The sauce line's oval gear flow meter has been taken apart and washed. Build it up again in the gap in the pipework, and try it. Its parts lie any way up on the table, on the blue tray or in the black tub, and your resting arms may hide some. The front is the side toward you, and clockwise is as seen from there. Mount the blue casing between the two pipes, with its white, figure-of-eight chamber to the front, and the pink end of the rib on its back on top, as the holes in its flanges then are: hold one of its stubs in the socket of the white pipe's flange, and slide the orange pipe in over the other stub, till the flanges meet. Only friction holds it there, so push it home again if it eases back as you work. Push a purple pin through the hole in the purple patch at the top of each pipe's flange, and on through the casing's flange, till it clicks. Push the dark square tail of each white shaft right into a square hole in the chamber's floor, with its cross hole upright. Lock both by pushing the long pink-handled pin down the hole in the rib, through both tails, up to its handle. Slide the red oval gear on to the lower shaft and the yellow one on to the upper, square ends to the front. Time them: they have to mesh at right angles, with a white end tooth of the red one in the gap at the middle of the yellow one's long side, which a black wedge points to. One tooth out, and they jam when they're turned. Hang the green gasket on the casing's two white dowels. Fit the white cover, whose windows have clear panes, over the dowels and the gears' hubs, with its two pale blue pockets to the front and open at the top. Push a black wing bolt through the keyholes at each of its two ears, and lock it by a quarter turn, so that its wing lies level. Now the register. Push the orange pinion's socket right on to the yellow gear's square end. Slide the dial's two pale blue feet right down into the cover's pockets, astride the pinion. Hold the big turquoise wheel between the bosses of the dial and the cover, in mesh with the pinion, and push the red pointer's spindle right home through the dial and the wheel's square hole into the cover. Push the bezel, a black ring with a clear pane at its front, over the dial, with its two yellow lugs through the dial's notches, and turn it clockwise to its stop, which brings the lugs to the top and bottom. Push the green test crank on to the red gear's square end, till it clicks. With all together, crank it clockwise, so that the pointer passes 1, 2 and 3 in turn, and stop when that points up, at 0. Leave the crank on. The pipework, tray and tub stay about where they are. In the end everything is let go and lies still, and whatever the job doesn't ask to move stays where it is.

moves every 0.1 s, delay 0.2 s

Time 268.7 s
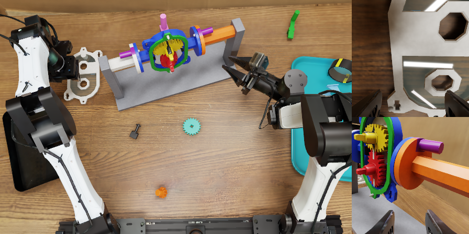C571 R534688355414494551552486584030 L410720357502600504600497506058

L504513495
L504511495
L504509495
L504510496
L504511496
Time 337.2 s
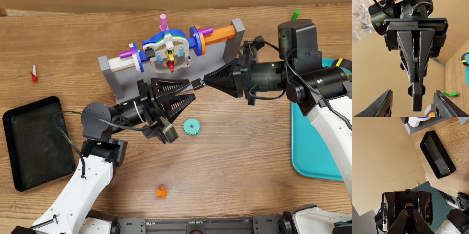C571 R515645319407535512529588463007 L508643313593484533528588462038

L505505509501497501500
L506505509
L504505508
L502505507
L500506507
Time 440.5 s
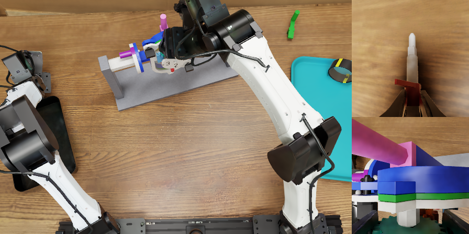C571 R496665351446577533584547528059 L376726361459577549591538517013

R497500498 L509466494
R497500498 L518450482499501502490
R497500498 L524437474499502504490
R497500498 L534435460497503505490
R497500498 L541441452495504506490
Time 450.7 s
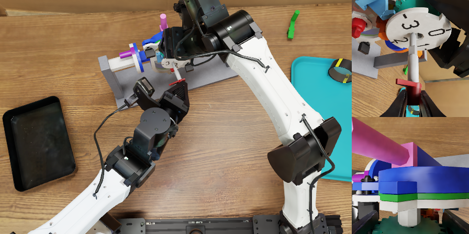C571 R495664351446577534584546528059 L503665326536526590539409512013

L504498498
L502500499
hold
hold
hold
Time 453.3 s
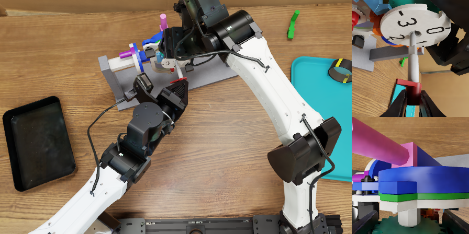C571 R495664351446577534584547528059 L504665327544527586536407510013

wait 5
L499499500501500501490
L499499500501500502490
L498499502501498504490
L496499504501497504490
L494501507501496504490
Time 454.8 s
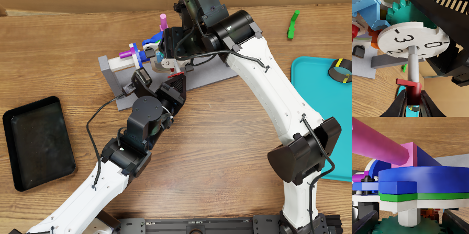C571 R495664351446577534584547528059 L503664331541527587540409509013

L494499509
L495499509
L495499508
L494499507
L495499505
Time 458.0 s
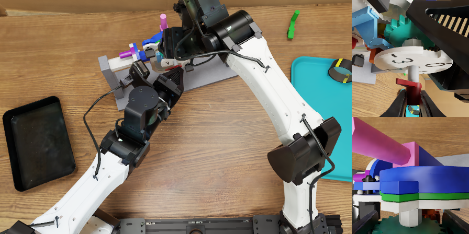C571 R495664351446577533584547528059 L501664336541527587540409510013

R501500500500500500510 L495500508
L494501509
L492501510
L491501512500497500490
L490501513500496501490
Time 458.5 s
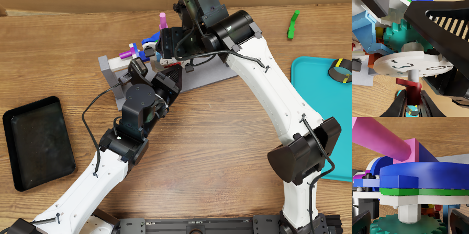C571 R495664351446577533584547528073 L500664337543525587539408508013

L488501514501494501490
L488501514501494501490
L489502514501494502490
L489501514501494502490
L488501513501494502490
L488501513501494502490
L488501513501494502490
L488501513501494502490
L488501513501494502490
L488501513501494502490
L488501513501494502490
L488501513501494502490
L488501513501494502490
L488501513501494502490
L493500509498496502490
L497500505497497502490
L499499502496498501490
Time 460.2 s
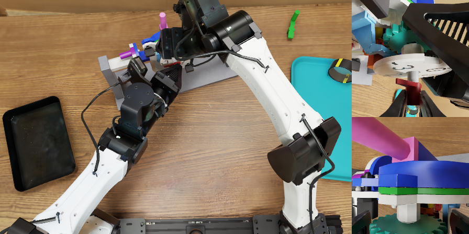C571 R495665351446577533584547528073 L500664337543526586538408508013

L500499499
hold
hold
hold
hold
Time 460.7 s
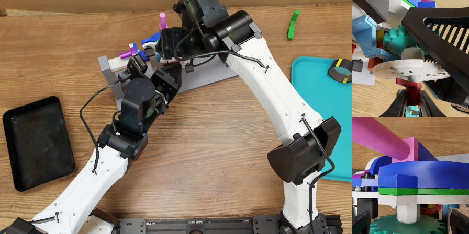C571 R495665351446577533584547528073 L500663338542529586539409511013

L499500500
L497500501
L497499503
L496500504
L496500506
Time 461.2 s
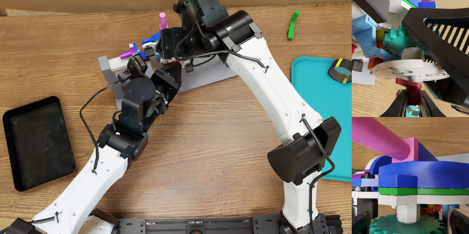C571 R495665351446577533584547528073 L500663338542529586539409512013

L495500507
L494500508500498500490
L494500508
L493500508
L493500507
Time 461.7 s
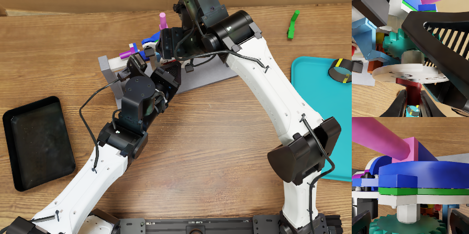C571 R495665351446577533584547528073 L500663339542530586539409512013

L494500506
L494500506
L494500506
L494500505
L494500505
L495500505
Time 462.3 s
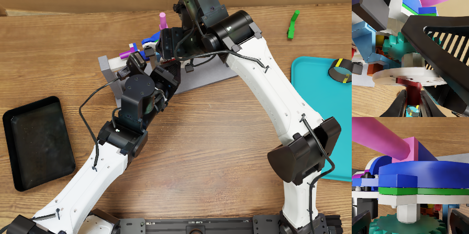C571 R495665351446577533584547528073 L499663340542530586539409513013

L495500505
L495500505
L495501505
L495500505
L494501505
L494500505
L495501505
L499500502500499500515
L503500499500501500515
R503497500 L503500499500501500511
R506495500 L508505495499504500500
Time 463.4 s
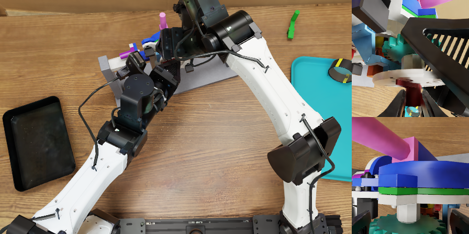C571 R495665351446577533584547528073 L499663340542529586539409513015

R510489497 L508505495499504500500
R514483494 L508505495499504500500
R519472489 L507504492499504500500
R524462487 L505503490499504500500
R536457486504501499500 L501501483499503500500
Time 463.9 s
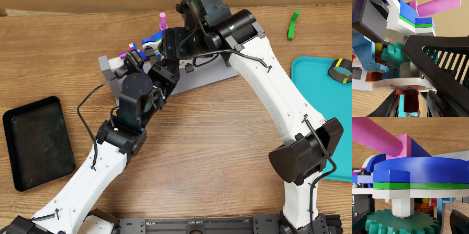C571 R497664350447578532585546527073 L498662341540529587539409512026

R547455488506503497500 L498499477499504500500
R563461488508505492521 L495499467498505500500
R573468488510507488521 L496501459497507500500
R575478481508506484511 L498505460501511504500
R575489475505506481500 L499512467505514508500
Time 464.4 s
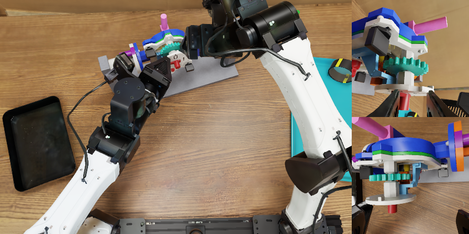C571 R515651343452581534587542524088 L492657337534527590538409513026

R574496472503505480500 L499526481510517520500
R573499468502505479500 L501532490516521528500
R567502474502505481500 L503536492520523536500
R560505482503505482500 L505539490520523540500
R547515512505506487500 L507540486520523543500
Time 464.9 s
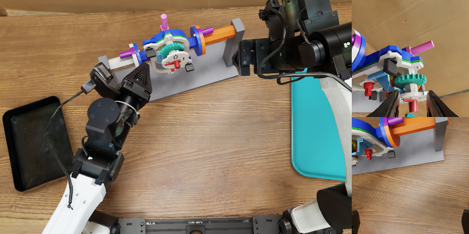C571 R545645330473587542596521518093 L479654333528513595553415497026

R536523538508507491500 L507541483520521545500
R531532558510508495500 L508540478520520546500
R530539561509509496500 L510539475519519546500
R534544561508510497500 L512537473518517545500
R537550560508511498500 L514536471518516545500
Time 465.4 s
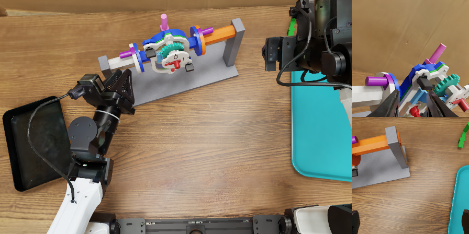C571 R562649341487579560599508510093 L467659332527496596587457474026

R544553555508512498500 L518534472513516538500
R548554550509513498500 L522533475508516531500
R553556542510513498500 L527527480503517520500
R557559535510514498500 L529525484499517513500
R562562523510514497500 L529524485496516507500
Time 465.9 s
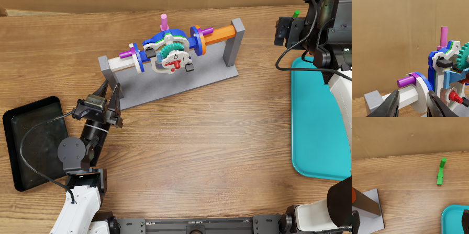C571 R577662367498562579600506497093 L461663327529486595596506471026

R565563515510515497500 L528522486496516505500
R566561501511516496500 L527522486495515504500
R566559491511516496500 L527522486495515503500
R562555476511516496500 L525517488496514502500
R560551467510516496500 L520510491497512501500
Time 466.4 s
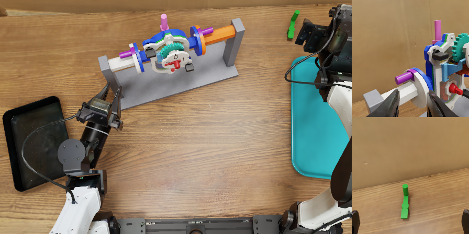C571 R601676377515538591598505481093 L462664326532487594594513470026

R553545456510516495500 L517505493498510501500
R549540449510516495500 L513504495499508501500
R536546453504515498500 L508501496500505500500
R526554460498514501500 L504500498
R509569480489513505500
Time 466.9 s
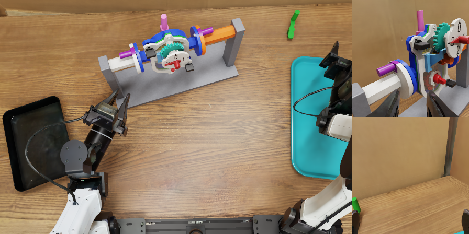C571 R626686361539505592592504460093 L467669323542492590590514459026

R499579494482512508500
R496570500482511507500
R493555502486509506500
R499529503494507503500
R503515503498506502500
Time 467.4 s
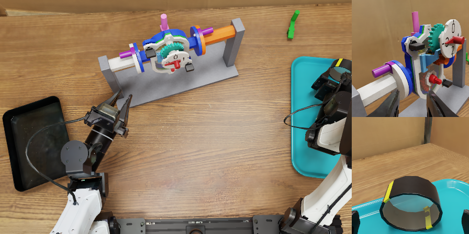C571 R628711353550522584586500448093 L468669323544491590590514458026

R503510504499504502500
R501510504499502502500
R500510505
R499510505
R499509503
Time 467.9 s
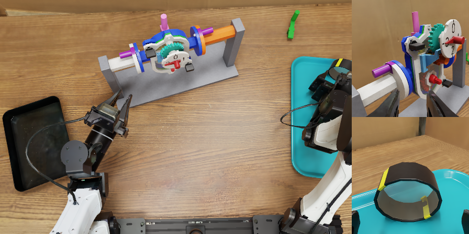C571 R628713353554524580583499444093 L468669323544491590590514458026

R499506502
R500503501
hold
hold
hold
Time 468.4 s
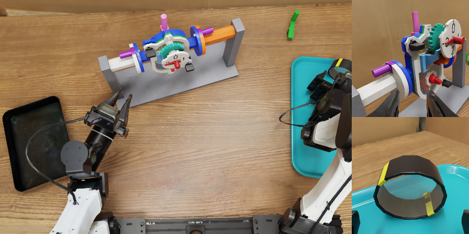C571 R628716354554526580583500444093 L468669323544491590590514458026

R503501502
R506502505
R508502507
R509502507
R507502504
R504501502
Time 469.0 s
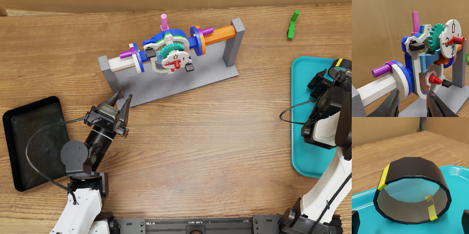C571 R629717356554526580583500444093 L468669323544491590590513458026

R505501501
R506501503
R508502506
R509503507
R509503505
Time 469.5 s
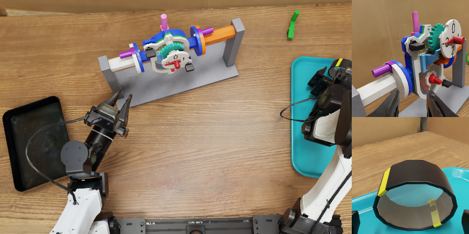C571 R630717358554526580583500444093 L468669323544491590590513458026

R509502504
R509502504
R509502505
R508502503
R507502503
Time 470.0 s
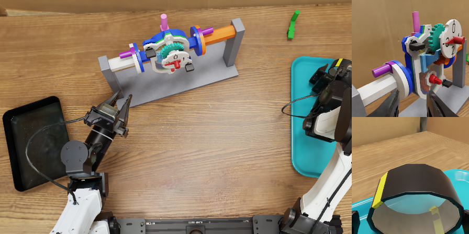C571 R632718361555526579582500443093 L468669323543491590590513458026

R507502503
R506502502
R506501500
R505501498
R505501498
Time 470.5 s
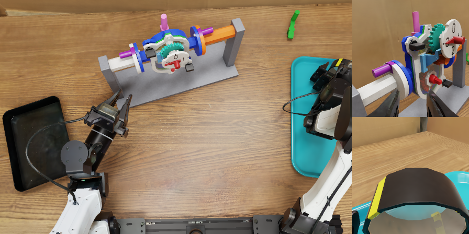C571 R633719363555526579582500443093 L468669323543491590590513458026

R505500499
R504501499
R503500499
hold
hold
hold
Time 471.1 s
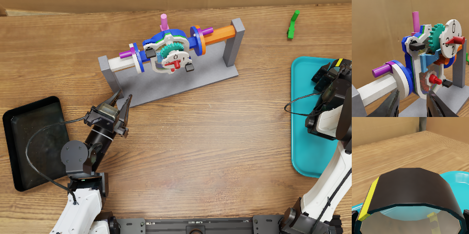C571 R634719362555526580582500443093 L468669323543491590590513458026

hold
R501500499500500500475
R501500499500500500475
R501500500500500500488
R500500500500500500489
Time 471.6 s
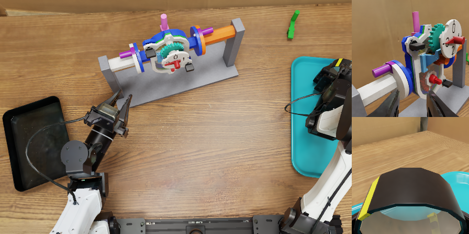C571 R634719362554526580583500444081 L468669323543491590590513458026

R500500500500500500489
R500500500500500500489
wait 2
R498496500
R496493499
R491482497
R486471494501499500490
R469459497502496500490
R452449504505493500490
R436445510506490500490
R430447510507489501490
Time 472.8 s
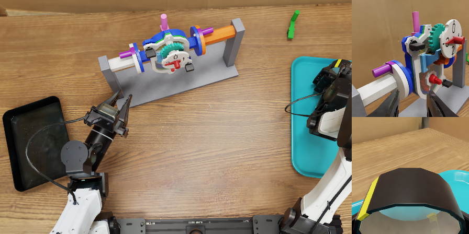C571 R629715361551530580584499447080 L468669323543491590590513458026

R429452504506489502490
R429455499506490502490
R429456492506490502490
R429456488506490503490
R431457481505490503490
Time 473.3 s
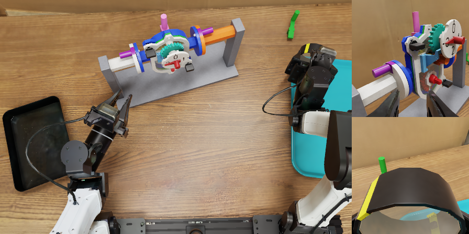C571 R602700365535528589593500463080 L468669323543491590590513458026

R433458477506490504490
R435459470506489504490
R436462466505489504490
R439465460505489505490
R441466456505488505490
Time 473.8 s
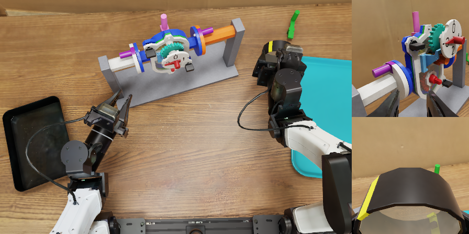C571 R568685358512526596599503486080 L468669323543491590590513458026

R446469450504488505490
R449470447504488506490
R453473442504487506490
R458475439503487507490
R459479450502489505490
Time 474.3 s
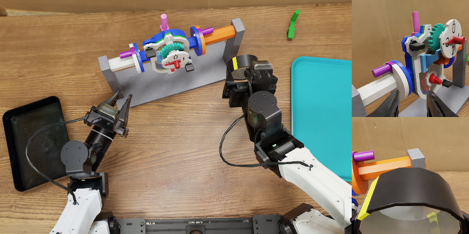C571 R541673340488524596599507511080 L468669323543491590590513458026

R457479463502492503490
R450485488502498499490
R442480508503503497490
R446483521504506497490
R455486524504507498490
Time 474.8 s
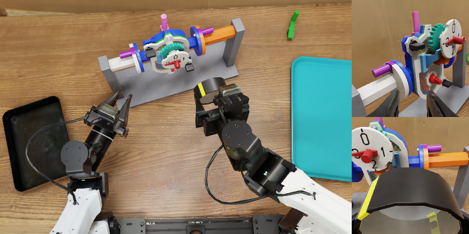C571 R521669323470525592595507529080 L468669323543491590590513458026

R475487521504507500490
R488485518505505502490
R497484510505504503490
R500484505504503503490
R502486502503503503490
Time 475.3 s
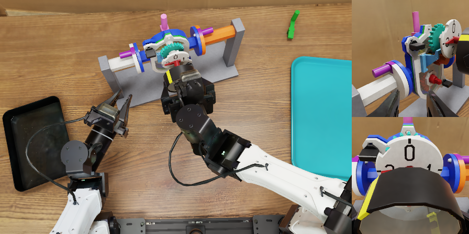C571 R502669332474527593596500527080 L468669323543491590590513458026

R502486502503503503490
R502486502503503503490
R502486502503503503490
R502489501503503502490
R502492501502502502490
R502494500
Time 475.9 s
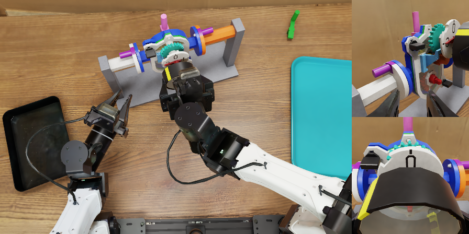C571 R502667333475525593597501526080 L468669323543491590590513458026

R500496500
R500496500
R500497500
R500498499
R500498499
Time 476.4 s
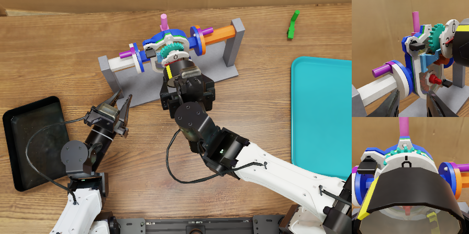C571 R502666333476523594597501524080 L468669323543491590590513458026

hold
hold
hold
hold
hold
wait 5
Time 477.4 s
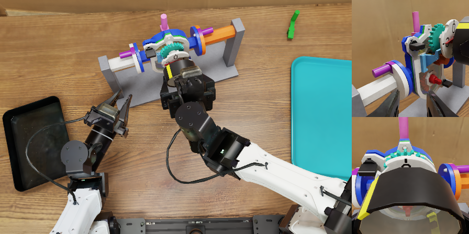C571 R502665333476523594597501524080 L468669323543491590590513458026

R499500502
R498500504500499499490
R496499506
R495499508500499498490
R494502510500499497490
R495507508499498496490
R494512507498498495490
R493513508498498495490
R493513507498498495490
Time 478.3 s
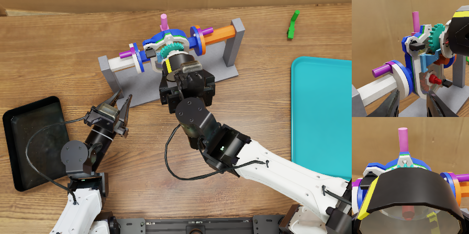C571 R502661335476520595597503524080 L468669323543491590590513458026

R495513505498498495490
R496513504498498495490
R496512504498498495490
R496512504498498495490
R496512504498499496490
R496511503498499496490
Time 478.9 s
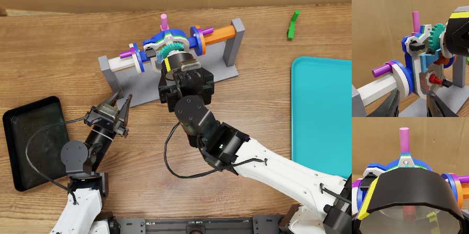C571 R501661336476521595597503524080 L468669323543491590590513458026

R497508502499499497490
R499503501
hold
hold
hold
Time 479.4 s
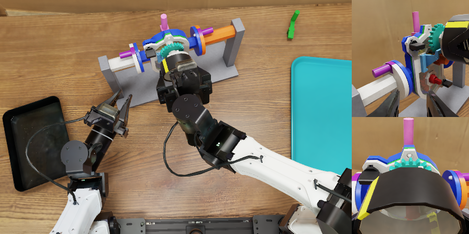C571 R500664337475523594597499526080 L468669323543491590590513458026

R501501501
R501502502499499500490
R501502502
R500502501
hold
hold
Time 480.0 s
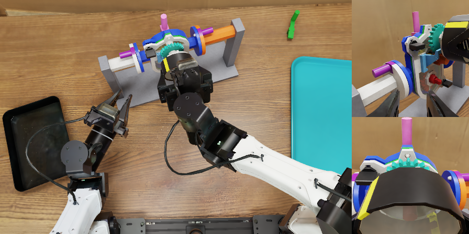C571 R501664338475523594597499526080 L468669323543491590590513458026

hold
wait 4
R501500501
R500500502500499500490
R500500503500498500490
R499500503
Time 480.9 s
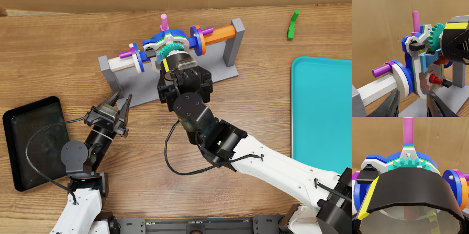C571 R501664338474524594596499527080 L468669323543491590590513458026

R499499502500497500490
R499499503500497500490
R499499503500497500490
R499500503500497500490
R500500502
